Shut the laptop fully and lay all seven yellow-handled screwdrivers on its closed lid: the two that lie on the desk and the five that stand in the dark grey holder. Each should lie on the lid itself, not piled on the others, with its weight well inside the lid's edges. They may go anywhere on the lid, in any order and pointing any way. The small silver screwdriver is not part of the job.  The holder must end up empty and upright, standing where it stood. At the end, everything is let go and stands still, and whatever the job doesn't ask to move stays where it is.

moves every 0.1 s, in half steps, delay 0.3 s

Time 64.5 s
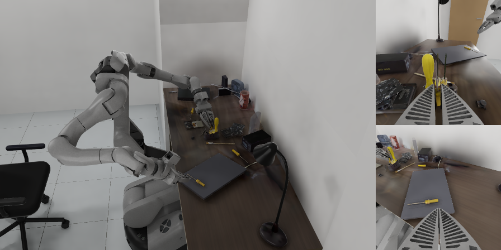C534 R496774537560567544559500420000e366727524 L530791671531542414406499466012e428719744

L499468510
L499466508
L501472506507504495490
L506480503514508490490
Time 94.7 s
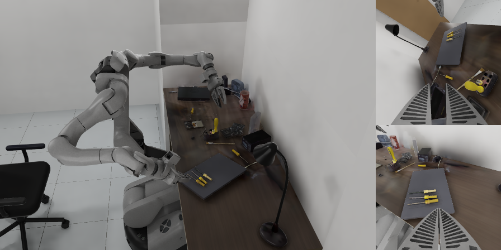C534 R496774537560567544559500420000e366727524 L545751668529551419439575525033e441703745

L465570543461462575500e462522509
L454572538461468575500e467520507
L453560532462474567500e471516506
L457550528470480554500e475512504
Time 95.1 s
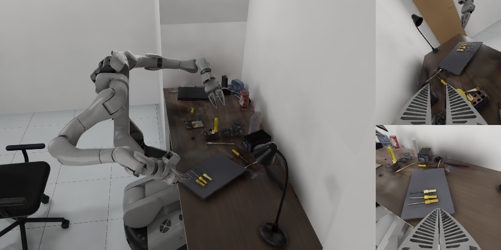C534 R496774537560567544559500420000e366727524 L542758673530540414413548492033e436706746

L471534518483488534500e481506503
L488518510494494513500e490502503
L497506506
hold
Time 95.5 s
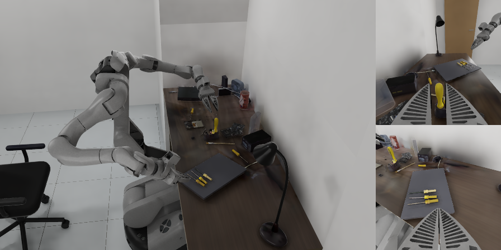C534 R496774537560567544559500420000e366727524 L534767678529531410405504470033e431709747

hold
hold
hold
hold
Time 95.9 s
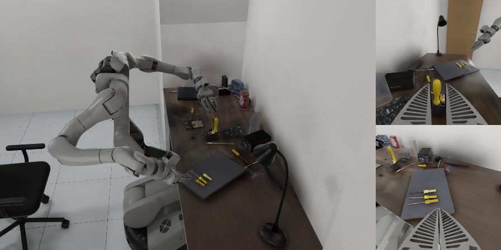C534 R496774537560567544559500420000e366727524 L533769679530530410405500469033e430710747

hold
L506510489
L509522479
L511536469
L510542471
L507530479
L507522481e515498494
L507522481e515496496
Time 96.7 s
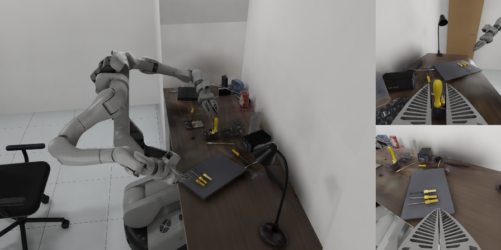C534 R496774537560567544559500420000e366727524 L535773675530529409405499468033e432712746

L514504486
L512502488
L506506487
L504508488
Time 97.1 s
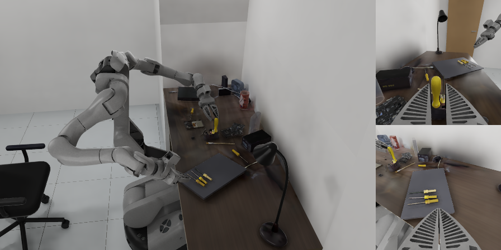C534 R496774537560567544559500420000e366727524 L535778670530530410405499469033e435713744

L503508490
L502508488
L502510488
L501512490e510492499
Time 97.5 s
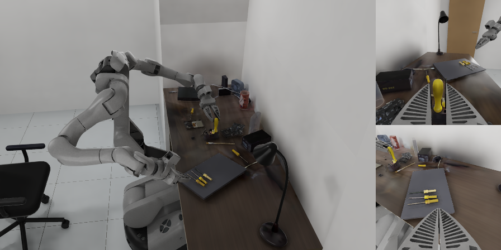C534 R496774537560567544559500420000e366727524 L537777668531529409405500468033e436714743

L501512492e510490499
L508494501
L505494505
hold
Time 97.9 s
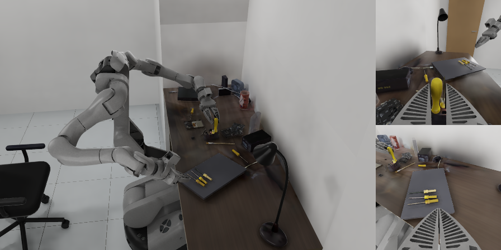C534 R496774537560567544559500420000e366727524 L537780666529530409405499469033e437714743

hold
hold
hold
L502498500500500500468
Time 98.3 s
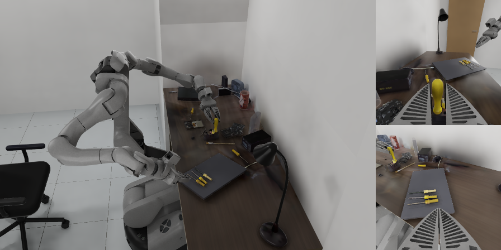C534 R496774537560567544559500420000e366727524 L537779666530530410405500468033e437713743

L502498500500500500468
L502492502500500500477
L501486504500500500477
L501480504502500500477
L501476504
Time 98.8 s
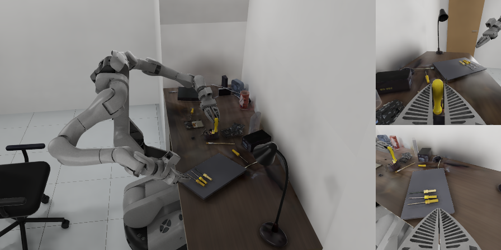C534 R496774537560567544559500420000e366727524 L538779666530530410405500468024e437713743

L503472505
L503472505
L504472503
L504472503
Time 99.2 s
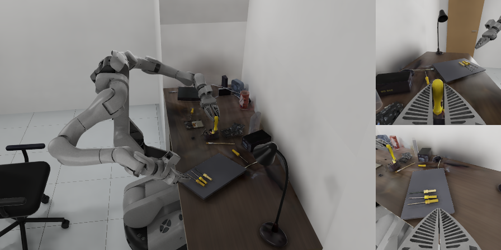C534 R496774537560567544559500420000e366727524 L537775666530531410405500469024e436711744

L502468502
L502466502e499472510
L504472503505504497490e507472505
L509476505512508490490
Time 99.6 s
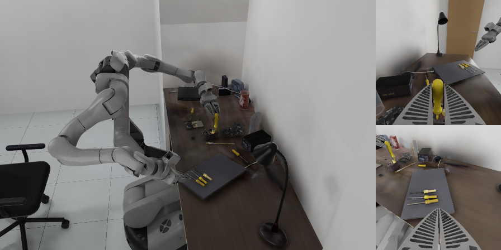C534 R496774537560567544559500420000e366727524 L537770666530531410405500469024e435708746

L510480503520514485490
L506486503525518483490
L508480499525518483490
L510482501525518483490
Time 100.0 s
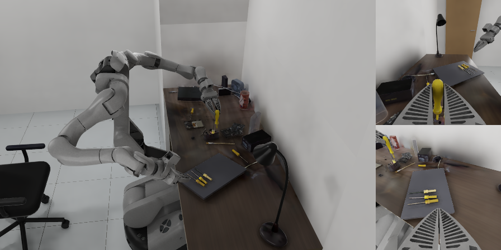C534 R496774537560567544559500420000e366727524 L538765667528534410404505472024e436703747

L510482499525518483490
L510482501527518482490
L510482501527518482490e523462495
L508480499525520481490e523460493
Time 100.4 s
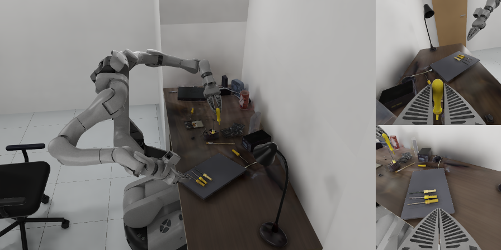C534 R496774537560567544559500420000e366727524 L539761667521546414403519486024e440699746

L514470502525518479490
L514472502525518481490
L506488501516512490490
L504498501507504495490
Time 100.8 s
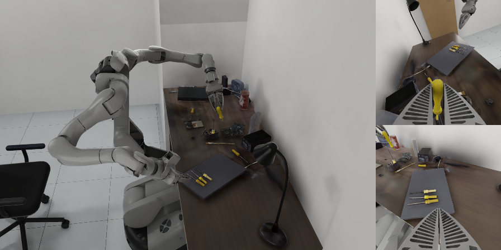C534 R496774537560567544559500420000e366727524 L541758667517558420405531502024e444693745

L501508506
L501508506
L501508508
L501508506
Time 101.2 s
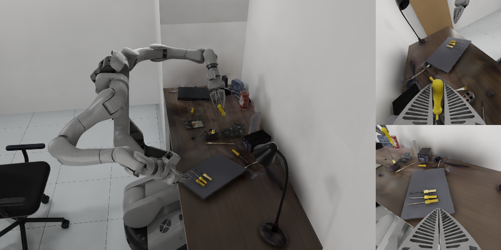C534 R496774537560567544559500420000e366727524 L542755666516562424408537511024e446690745

L501506504
L501504504
hold
hold
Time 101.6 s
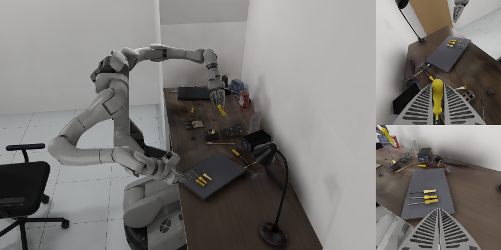C534 R496774537560567544559500420000e366727524 L542755666516563424408537511024e445690745

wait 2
L501504494502502500490e507500497
L503512478505508497490e516502490
L506522456510514489490e527504484
L510530433515522482490e538504475
L510534406517530478490e552504463
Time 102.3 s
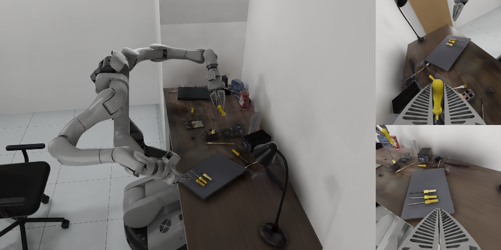C534 R496774537560567544559500420000e366727524 L542757666516564425408537512024e447690744

L507534386520538473490e562502452
L503536371523544467490e565498443
L494536358524552463490e568494433
L484532348524558459490e570490421
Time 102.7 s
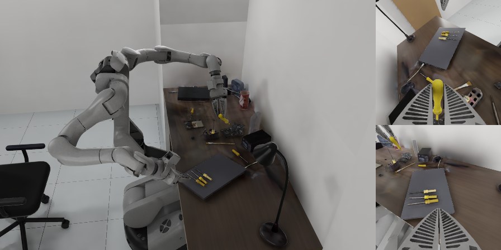C534 R496774537560567544559500420000e366727524 L544766653512572431416545532024e455691738

L474532347524564457490e567484415
L462530347525570455490e562480406
L453532354527572455490e557474399
L445532367526572457490e548470396
